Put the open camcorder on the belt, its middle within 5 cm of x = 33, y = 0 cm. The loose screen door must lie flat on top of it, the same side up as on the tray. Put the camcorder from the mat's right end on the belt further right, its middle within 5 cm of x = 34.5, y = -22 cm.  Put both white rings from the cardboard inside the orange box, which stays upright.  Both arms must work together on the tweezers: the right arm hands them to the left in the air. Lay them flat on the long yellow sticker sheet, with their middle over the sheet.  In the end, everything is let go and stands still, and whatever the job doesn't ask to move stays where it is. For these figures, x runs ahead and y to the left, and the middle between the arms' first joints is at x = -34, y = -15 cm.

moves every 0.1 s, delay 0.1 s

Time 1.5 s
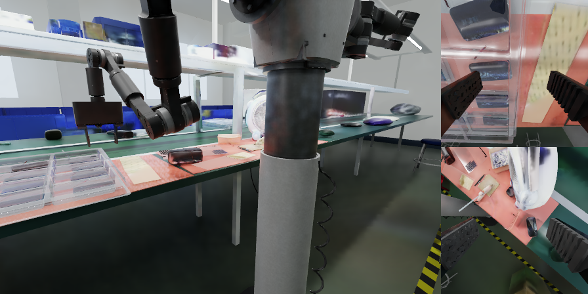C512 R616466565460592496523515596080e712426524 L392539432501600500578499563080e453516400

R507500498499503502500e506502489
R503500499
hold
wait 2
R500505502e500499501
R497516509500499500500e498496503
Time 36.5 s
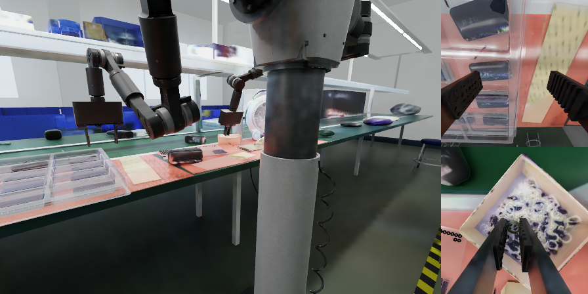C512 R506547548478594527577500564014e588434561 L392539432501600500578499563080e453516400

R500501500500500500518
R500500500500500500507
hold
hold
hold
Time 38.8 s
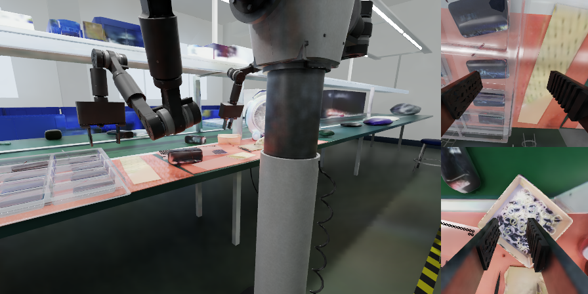C512 R506538548478594527578500563032e589427561 L394539433499600499574502568080e454516399

L515502509497492503500e507504497
L518503510498491503500e508505496
L519504509498490503500e508505496
L522504510497489503500e509505496
L525504511498489504500e510505496
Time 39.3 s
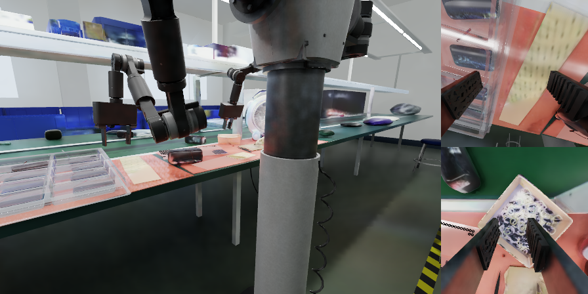C512 R506538548478594527578500563032e589427561 L402540438494600493559509580080e458519397

L526504511499489505500e512506495
L529504511499488505500e512506495
L530504511499488505500e512505495
L531504510500488505500e513505495
L533504510501487505500e513505495
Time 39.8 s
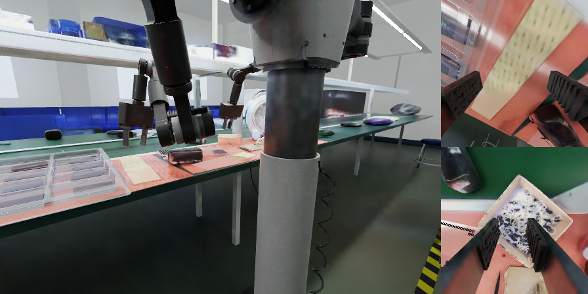C512 R506538548478594527578500563032e589427561 L417542444487599489536515592080e464521395

L534504509502487505500e513505495
L534503508502488504500e514505495
L534502507503489504500e514504495
L534502507503489504500e513504495
L534502506503489504500e513504495
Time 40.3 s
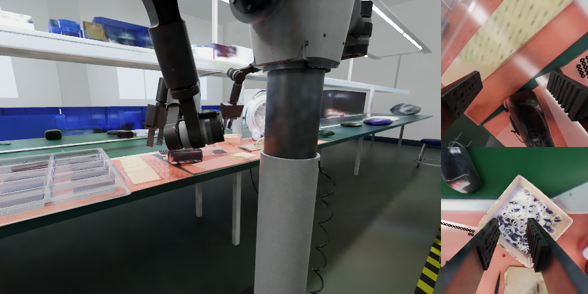C512 R506538548478594527578500563032e589427561 L434543449481598489509513599080e471524392

L532501505504490504500e513503495
L531500504504491503500e513503495
L529501502504491502500e512502496
L526500502504492502500e510502496
L523500501503493502500e509502497
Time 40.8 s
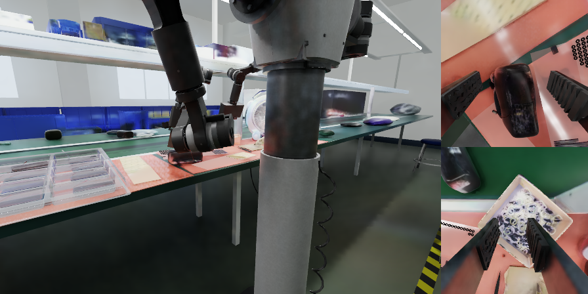C512 R506538548478594527578500563032e589427561 L450543451476597492489505599080e477525390

L519500501503495501500e508501497
L516500501502496501500e506501498
L512499500502497501500e504500499
L507499500e503500499
L502501500e501500500
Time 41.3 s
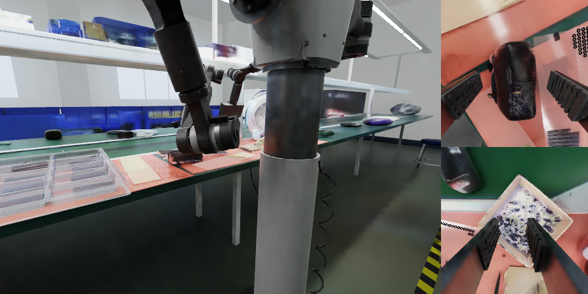C512 R506538548478594527578500563032e589427561 L458543451474597495480500598080e480526389

hold
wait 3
L500506500
L501512500
L501514499
L500513499e482504494
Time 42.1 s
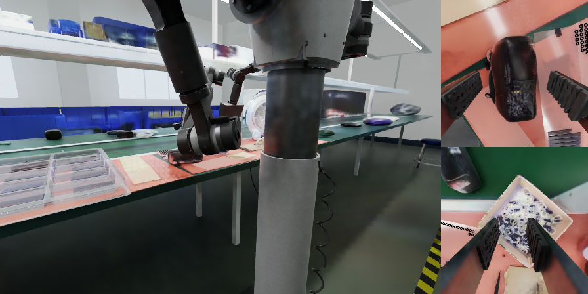C512 R506538548478594527578500563032e589427561 L459545452475597496480499598080e480526387

L500513499e478504494
L496513500
L498510499
L500510499
L500513499e488502494
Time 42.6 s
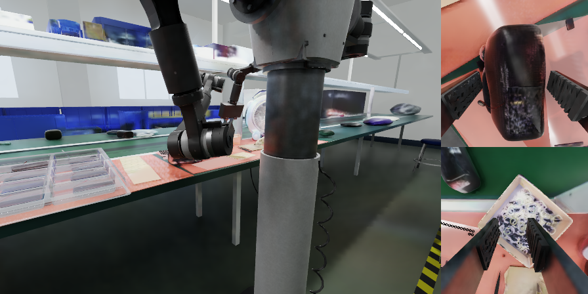C512 R506538548478594527578500563032e589427561 L459551452475597496480499598080e475528384

L500509498e485502496
L497504499
L498501500500499500460
L500500500500499500460
L500500501500500500460
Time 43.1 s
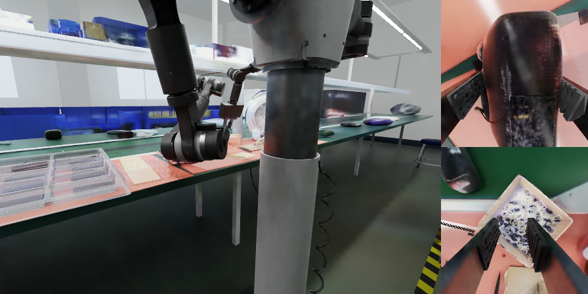C512 R506538548478594527578500563032e589427561 L459555451475597495479500598073e471529382

L500500500500500500460e490499501
L500498500500500500460e489499502
L498497501500500500460
L499493500500500500460
L500487500500500500460
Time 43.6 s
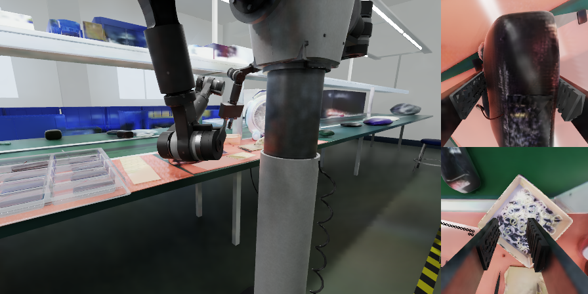C512 R506538548478594527578500563032e589427561 L459554451475597494479500598069e469528383

L500485501500500500460
L500486502501500500460
L500486501501500500460
L501486501e493496509
L500485502e492495510
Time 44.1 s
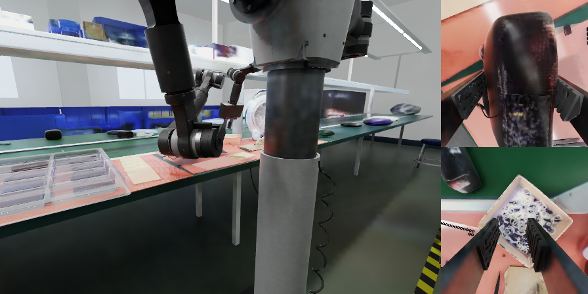C512 R506538548478594527578500563032e589427561 L459547451475597494479501598068e468527386

L498485501
L500491501
L500497501
hold
hold
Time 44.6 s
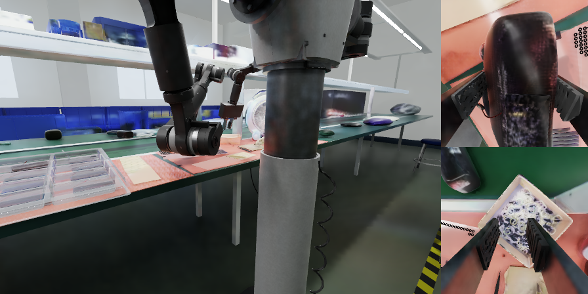C512 R506538548478594527578500563032e589427561 L459543451475597494479500598068e466525390

hold
L498500506500501501490e497498504
L493500521501505503490e490493511
L486499539501509506490e480487521
L478498553501512509490e472480529
L470496563501514510490e467473534
L464494566501513511490e464467537
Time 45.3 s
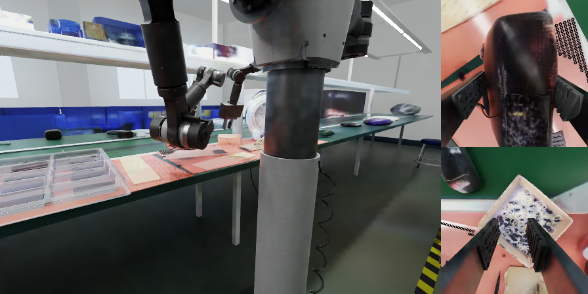C512 R506538548478594527578500563032e589427561 L453542470467594501495497600068e458519399

L457491564500512512490e463461537
L452488561499511511490e465458535
L450484554499508510490e469458531
L455483543500505508490e475462525
L463485531500503506490e481470517
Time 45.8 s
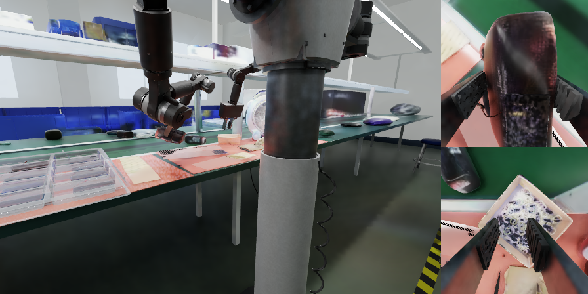C512 R506538548478594527578500563032e589427561 L432539502452587509516498599067e442500416

L476489518500502504490e488482510
L490495506e495493503
L497498501
hold
hold
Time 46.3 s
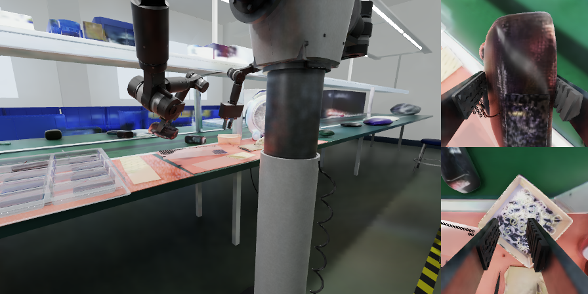C512 R506538548478594527578500563032e589427561 L424535508448585511519499598067e437492421

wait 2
L497503504499501498490e499496502
L490512513496503494490e496487508
L482520521494505490490e494475515
L476522524495504486490e492468518
L477518522497502484490e494465518
L481511518499501487490e496469515
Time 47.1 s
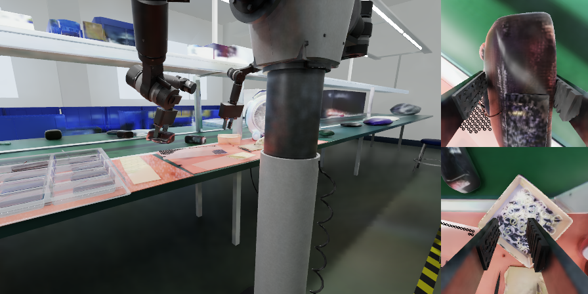C512 R506538548478594527578500563032e589427561 L416545517466594507527502596067e434483426

L488504512500500492490e498479510
L495501504500499497490e499491504
L499499501
hold
hold
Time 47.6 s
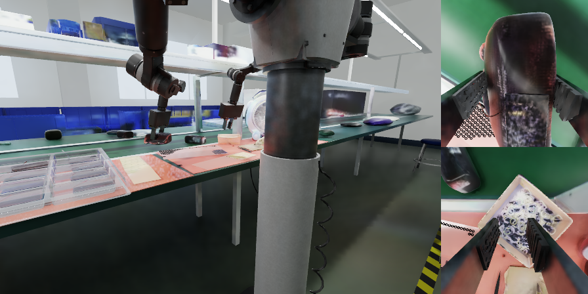C512 R506538548478594527578500563032e589427561 L412548521475597507528500596067e433475430

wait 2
L500506500
L500511500
L500513500
L501510500
L501507499
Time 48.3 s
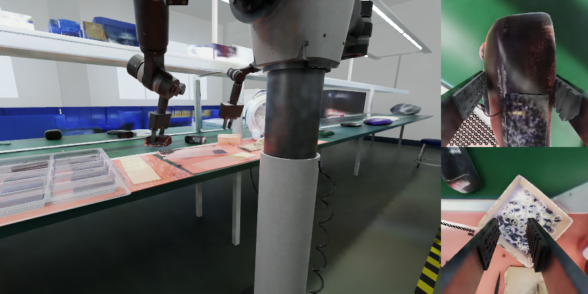C512 R506538548478594527578500563032e589427561 L412551521476597507527500596067e434476430

L500507500
L500505500500500500514
L501501500500500500514
L501500500500501500509
hold
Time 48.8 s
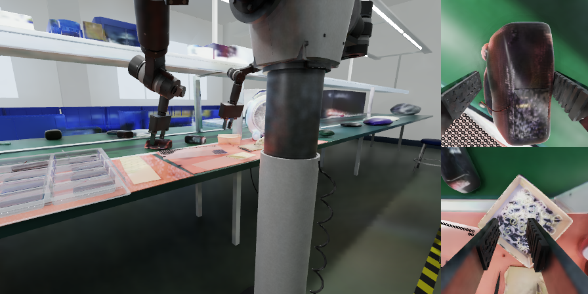C512 R506538548478594527578500563032e589427561 L412554521476597507527500596081e435476430

hold
hold
L500494500
L500488500
L500486501
L499486501
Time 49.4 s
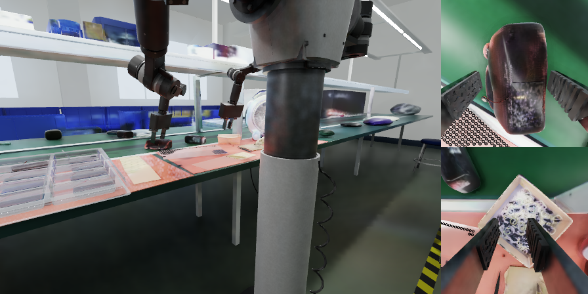C512 R506538548478594527578500563032e589427561 L413551521476597507528500596080e434476430

L499485500
L499485500
L500490501
L500497501
hold
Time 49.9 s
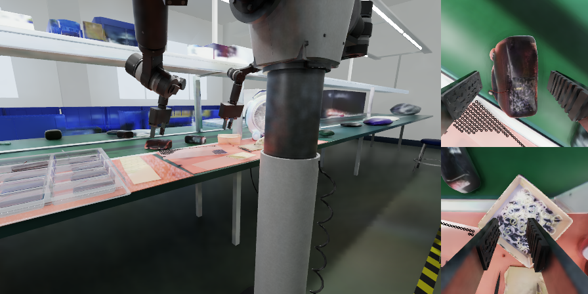C512 R506538548478594527578500563032e589427561 L413545521475597507528500596080e432475429

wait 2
L482501488499496502500e492505494
L438501457497484507500e473516477
L389498417495472514500e453527455
L364489383495464519500e442531436
L415493422497478512500e464519457
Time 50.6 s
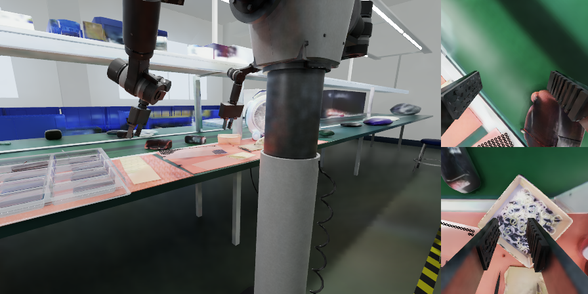C512 R506538548478594527578500563032e589427561 L381542497461592493498507600080e421481418

L425486419497479513500e468514456
L418470398497472519500e465514447
L436475417498479515500e472509456
L475491465499492505500e489503481
L495499493
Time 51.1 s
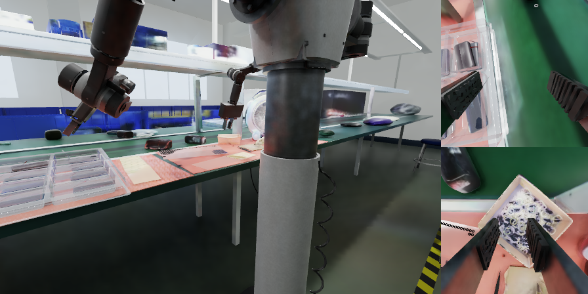C512 R506538548478594527578500563032e589427561 L343532455446579470457505590080e404489395

hold
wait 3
L499506490501497497500e498504493
L499520465506491490500e494513473
L498529437511485485500e490522448
L495526419513481483500e489524431
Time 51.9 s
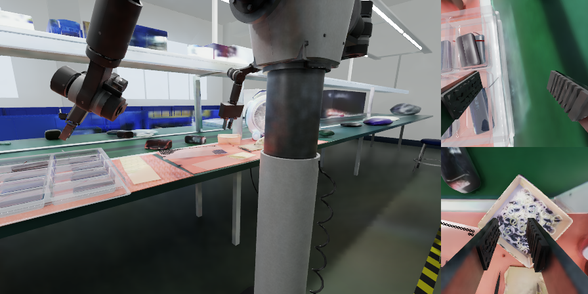C512 R506538548478594527578500563032e589427561 L344537445458586472450504586080e402492387

L494514417514481486500e491519428
L493501429512484491500e494513436
L495497453507491495500e497506459
L496498479502497499500e499502483
L498499495
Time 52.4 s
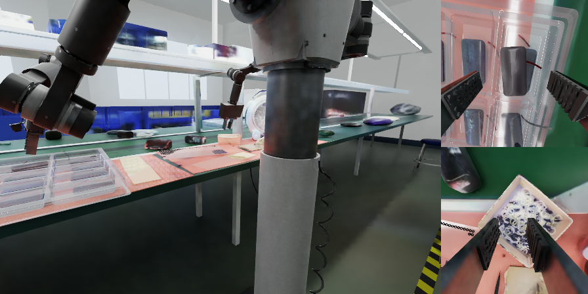C512 R506538548478594527578500563032e589427561 L341541412481597482429500571080e398500358

hold
hold
hold
L503501503500499500473
L506501506500498500473
L506501507500499500489
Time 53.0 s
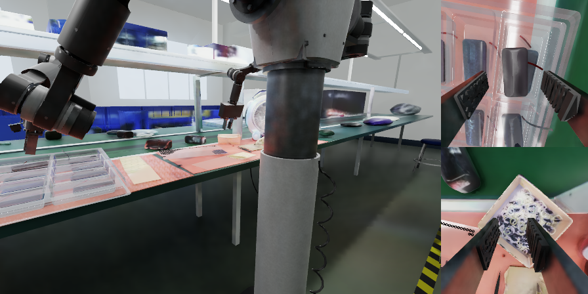C512 R506538548478594527578500563032e589427561 L342541413482597482429500570060e398500358

L505502507
L505501506500499500500
L505501506
L504501505
L503501504500499500500
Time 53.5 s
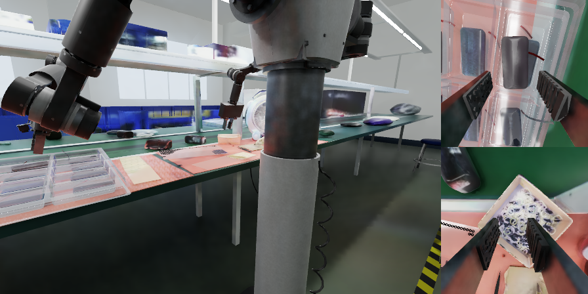C512 R506538548478594527578500563032e589427561 L345542416482597482428499569055e400501361

L503500504
L502500503
L501502502
L500503501
L500503500
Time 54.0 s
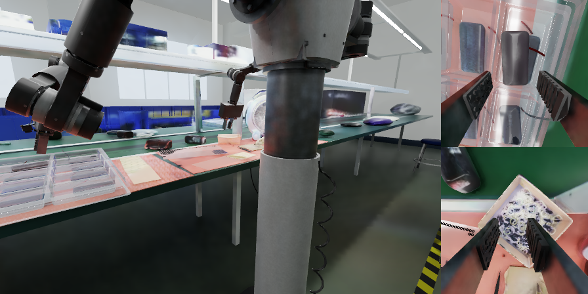C512 R506538548478594527578500563032e589427561 L346542418482597481427499568054e400501362

L500503500
L500503500
L500503499
L500502500
L500502500
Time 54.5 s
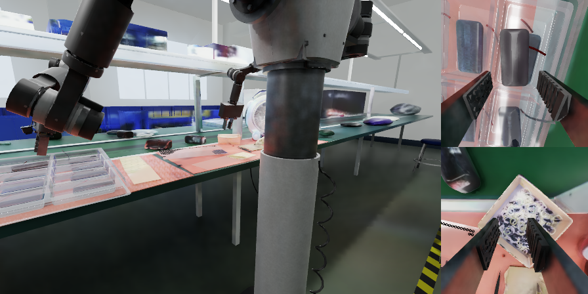C512 R506538548478594527578500563032e589427561 L346544418482597482427499568054e401502362

L500503500
L500503500
L500502500
L500502500
L500503499
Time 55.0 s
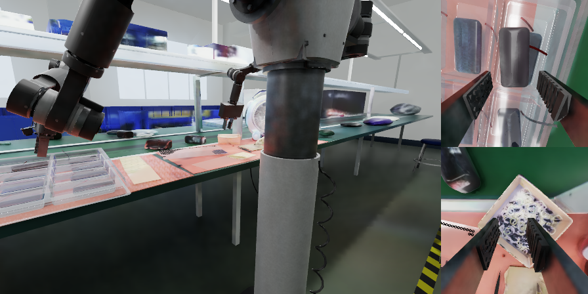C512 R506538548478594527578500563032e589427561 L346545418482597482427499568054e401502362

L500503499
L500502500
hold
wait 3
L500503500
L500505500
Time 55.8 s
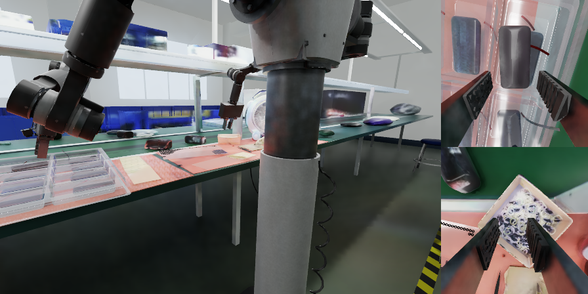C512 R506538548478594527578500563032e589427561 L346546418482597482427499568054e401502361

L500508499
L500510499
L500511500
L501511500
L501507500
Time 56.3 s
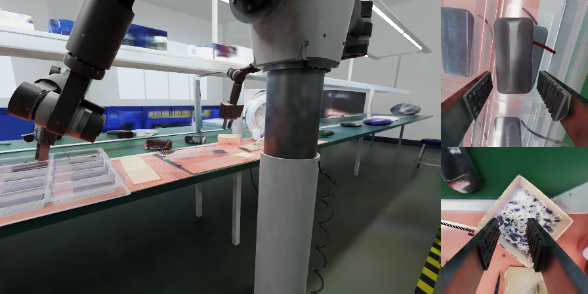C512 R506538548478594527578500563032e589427561 L345550418482597482427499568054e402503361

L500504500
L500502500500500500460
L500501499500500499460
L500501500500500499460
L500500500500500500460
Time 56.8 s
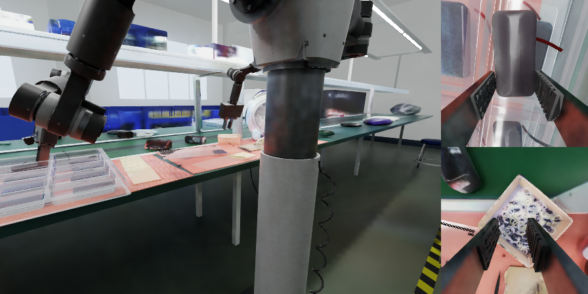C512 R506538548478594527578500563032e589427561 L345552418482597481427500568046e402504361

L500500500500500500460
L500494500
L500488500
L499486500
L499485500
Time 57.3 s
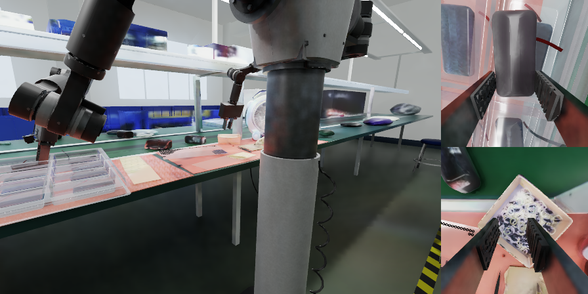C512 R506538548478594527578500563032e589427561 L346550417483597481427501568046e402503361

L500486501
L499486501
L499485501
L499488500
L499494501
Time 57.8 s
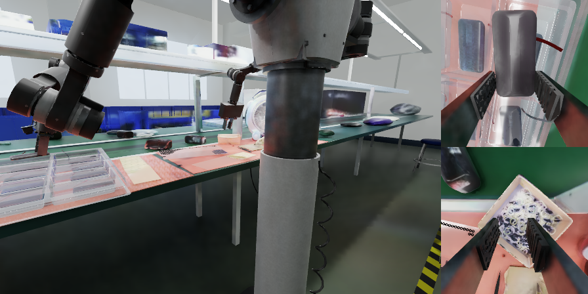C512 R506538548478594527578500563032e589427561 L346543418483597481427501568046e400501362

hold
hold
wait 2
L502502508498502501490e501500507
L506504530494507503490e503496528
L512503556490513506490e507490551
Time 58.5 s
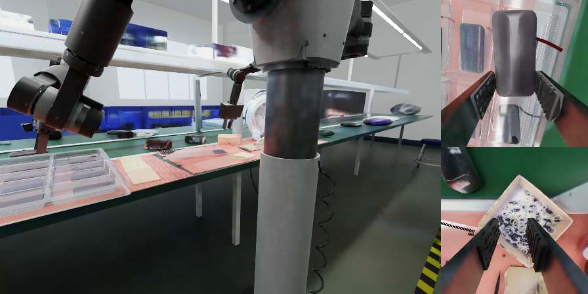C512 R506538548478594527578500563032e589427561 L346542420481596479428501570046e400500366

L515494574487518510490e511483566
L515482578486519513490e513477569
L513473571489517514490e514475561
L509478548493511510490e510482539
L505490520498504504490e505492516
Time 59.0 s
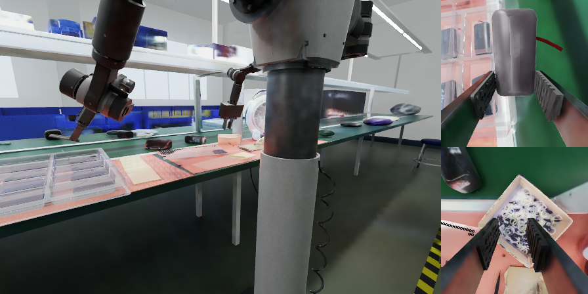C512 R506538548478594527578500563032e589427561 L352536453455583468451506587046e405492394

L501497505
hold
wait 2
L513506518500505497490e505498508
L547519562502518490490e519493530
L592526607504531483490e538485554
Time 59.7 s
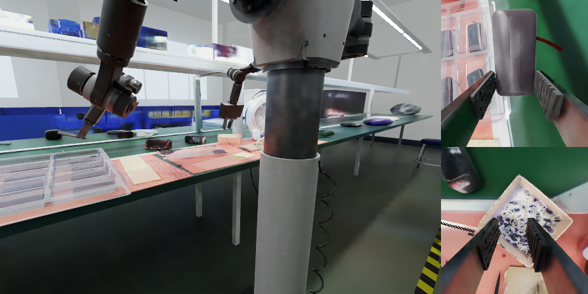C512 R506538548478594527578500563032e589427561 L357537463454584472459508591046e409489401

L629521628506538481490e552475567
L583506576504522490490e534482541
L585497567504521491490e536479538
L604498576505526488490e544473542
L587492557505520492490e537477532
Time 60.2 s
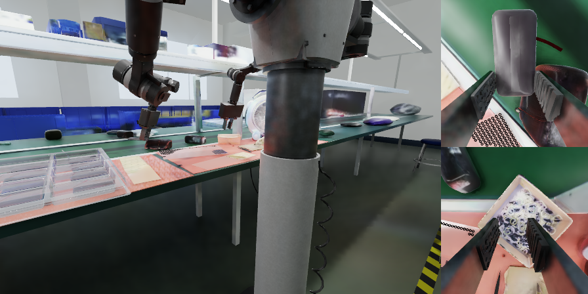C512 R506538548478594527578500563032e589427561 L415545516474596503518501598046e428480424

L536492523502508498490e516489513
L505498504
hold
hold
hold
